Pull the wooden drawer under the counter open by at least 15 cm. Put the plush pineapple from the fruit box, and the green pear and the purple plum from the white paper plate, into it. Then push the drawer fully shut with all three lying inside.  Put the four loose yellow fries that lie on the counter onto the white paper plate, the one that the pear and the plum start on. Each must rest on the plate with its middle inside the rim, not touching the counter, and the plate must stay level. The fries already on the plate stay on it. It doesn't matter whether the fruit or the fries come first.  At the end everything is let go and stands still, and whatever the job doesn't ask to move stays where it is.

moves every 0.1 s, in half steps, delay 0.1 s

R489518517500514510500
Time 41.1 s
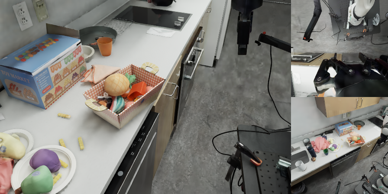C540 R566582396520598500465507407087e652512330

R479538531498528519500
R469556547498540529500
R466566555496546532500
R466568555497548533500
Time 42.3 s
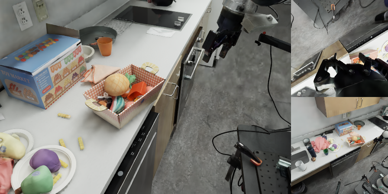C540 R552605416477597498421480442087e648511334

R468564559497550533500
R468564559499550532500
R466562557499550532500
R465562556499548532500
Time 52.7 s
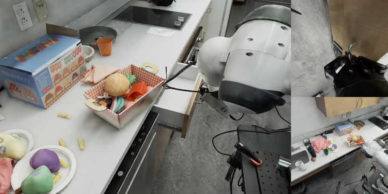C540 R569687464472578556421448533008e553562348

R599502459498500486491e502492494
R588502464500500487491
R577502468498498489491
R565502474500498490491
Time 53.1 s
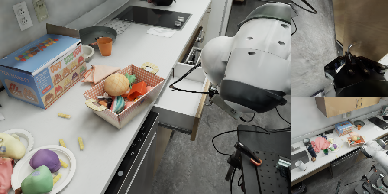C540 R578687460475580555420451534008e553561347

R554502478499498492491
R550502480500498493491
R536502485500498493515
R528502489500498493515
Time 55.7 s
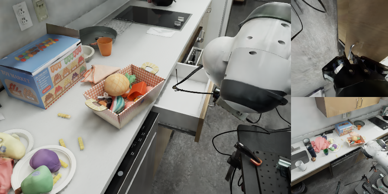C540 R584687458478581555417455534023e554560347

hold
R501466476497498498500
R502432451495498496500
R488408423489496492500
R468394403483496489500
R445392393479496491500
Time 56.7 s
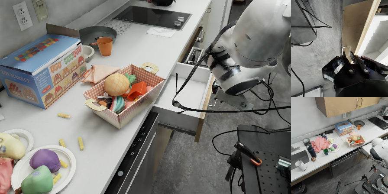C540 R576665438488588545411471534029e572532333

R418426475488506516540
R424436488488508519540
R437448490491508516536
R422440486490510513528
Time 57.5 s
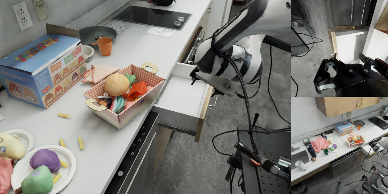C540 R551647430478592532416465541087e597515332

R383390502502514501500e446550369
R380390502503514500500e452550391
R378394498500514500500
R387408497500512500500
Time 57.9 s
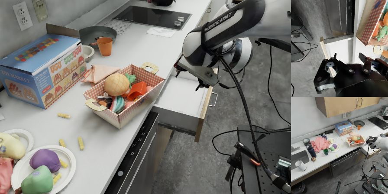C540 R534636428475592529418464545087e592519319

R394422497499512502500
R405434496500510500500
R405446496498510499500
R401456495498510499500
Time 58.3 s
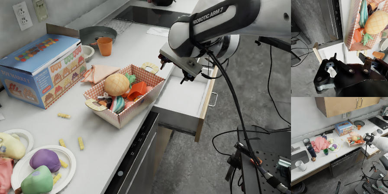C540 R519626425473592527421462548087e589522314

R401462498498510499500
R400468497500510497500
R398474495498510496500
R398478495498510496500
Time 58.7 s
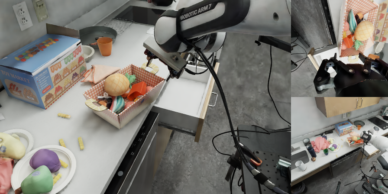C540 R505622423470592525423461550087e586524315

R396484494498510496500
R398490495499510494500
R402496493499510494500
R425500496500510493500
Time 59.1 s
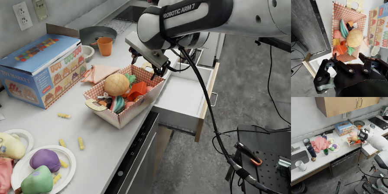C540 R491619422468592523424461552087e581527316

R434504498500510493500
R442508496500508493500
R445510496500508493500
R448510496499508494500
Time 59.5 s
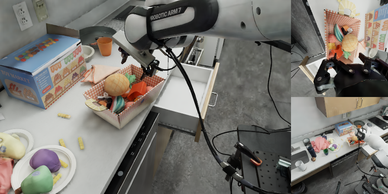C540 R483619421468592523425461554087e576530317

R454512495499508494500e464532501
R459512494499508494500
R462514494499508494500
R465512493500506493500
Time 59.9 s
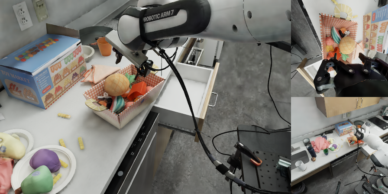C540 R478619421467592522426460554087e574532318

R465514493500506493500
R468514493500506493500
R474516495499508492500
R479516494499508492500
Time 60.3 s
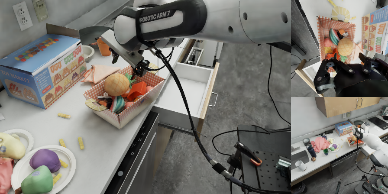C540 R475618421467592522426460554087e573532319

R484516495499506492500
R486516495500506493500
R486516495500506493500
R486516492500506493500
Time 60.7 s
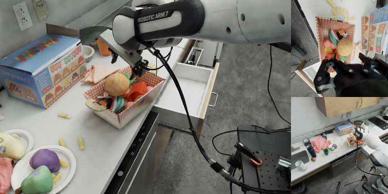C540 R475619421467592522426460555087e572533319

R488514496500506493500
R493512500502504494500
R498506503502504494500
R502502504
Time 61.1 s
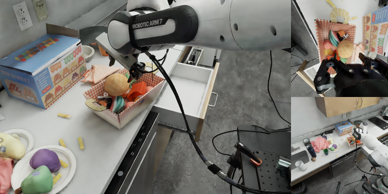C540 R473621420470593523427462556087e570536318

R502496501
R503494500
R501494498
R502494497
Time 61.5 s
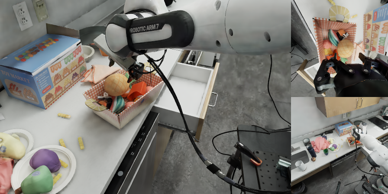C540 R473621420472593524427463557087e569537318

R504496495
R502496494
R502496494
R502496494
R496518499
R490540503499498502500
R490542503
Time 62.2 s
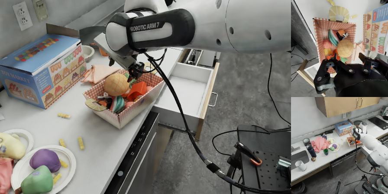C540 R473621420472593523427463557087e569537318

R486550509
R481548518
R477546520504498505500
R476544525506498505500
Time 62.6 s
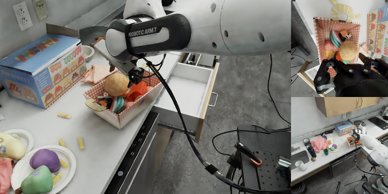C540 R473627419473594521426466558087e568538320

R476540525506498505500
R477536523508498503500
R480532523508498503500
R480532523508498503500
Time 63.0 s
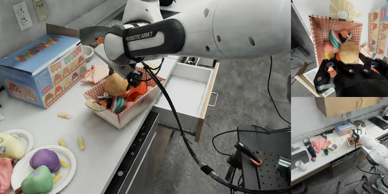C540 R471631420472594520426466559087e566540322

R480532523509498504500
R480534523508498503500
R483530522508498503500
R486526522508498503500
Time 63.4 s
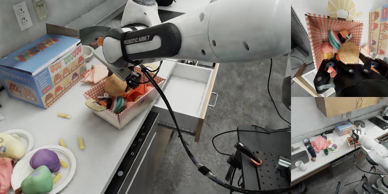C540 R470633421472594520427466558087e565541322

R488522519508498503500
R489520517506498505500
R489518517506498505500
R489518517506498505500
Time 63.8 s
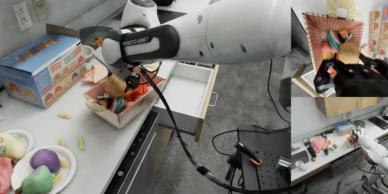C540 R470634421472594521427465558087e564542322

R494516515506498502500
R496512512
R496506505
hold
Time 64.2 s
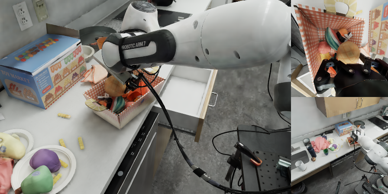C540 R469636423471593523427463557087e563544322

hold
R498496499
R501496498
R501496498
R501496498
R501496498
R501496498
R501496498
R502498497
R502498497500500500460
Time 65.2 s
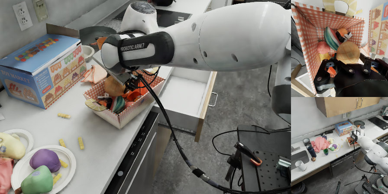C540 R468636424470593523427462556087e562544322

R502498497500500500460
R502498497500500500460
R502498497498500499460
R504500498498500499460
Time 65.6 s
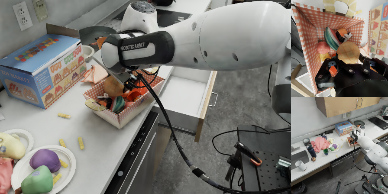C540 R468636424470593523427462556077e562544322

R504500498498500499460
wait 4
R508466493
R513432490
R513400490
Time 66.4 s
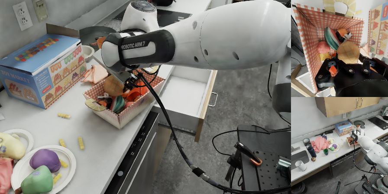C540 R469634424470593523426463556077e563543322

R511384486
R509382482
R508386483
R504422485
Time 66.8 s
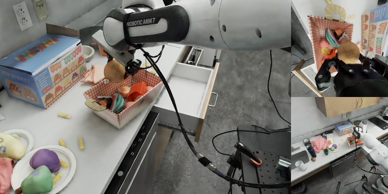C540 R470618423470593523426462555077e568537321

R498456489e518480499
R494484491e508492499
R493498492
R492502491
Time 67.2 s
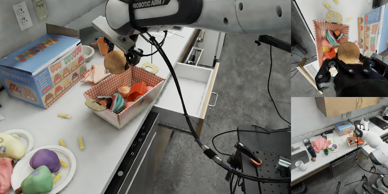C540 R472610423469593522426463556077e571534322

R492502491
R490498493
R492496497
R494496501
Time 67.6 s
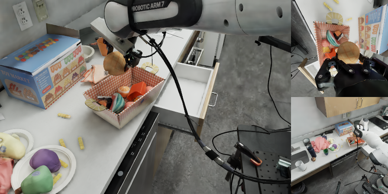C540 R471610422471593522426463557077e571534321

hold
hold
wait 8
R528494513
R555488524500498497490
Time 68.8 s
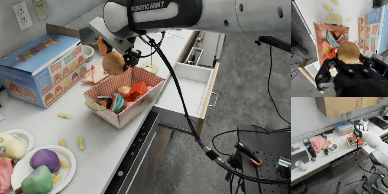C540 R471610422471593522426463557077e571534321

R575484530498496496490
R591484526495492496490
R598486517491490496490
R595488507490488497490
